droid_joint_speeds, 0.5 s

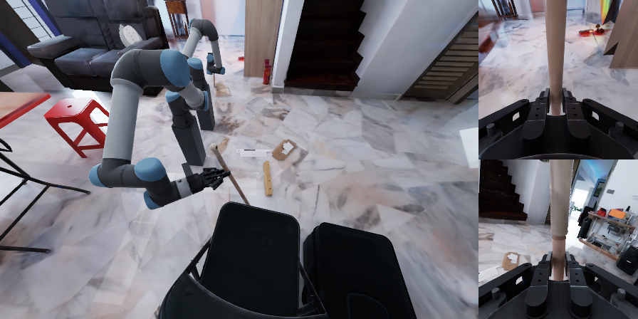R joints -266 -46 75 -40 -29 172, 387 -766 619, 84 54 -10, 54 -78 30, 18. L joints -104 -27 104 -226 -72 -5, -26 999 400, -10 87 -49, 99 7 -8, 17. Camera 476 -1114 1162, -5 61 -79, 100 8 0

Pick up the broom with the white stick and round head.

[-0.02, 0.05, -0.07, 0.09, -0.01, -0.05, 0.40, 0.00, 0.00, 0.00, 0.00, 0.00, 0.00, 0.39]
